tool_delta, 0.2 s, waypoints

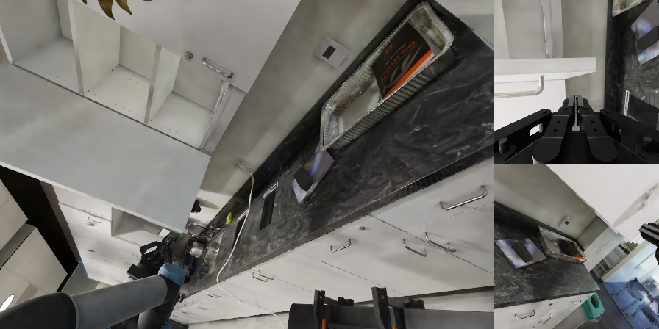R -677 42 628, 43 20 88, -9 98 -17, 3. Camera 733, -40 21 89, 47 88 0

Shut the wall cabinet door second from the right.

R524494532501500500497
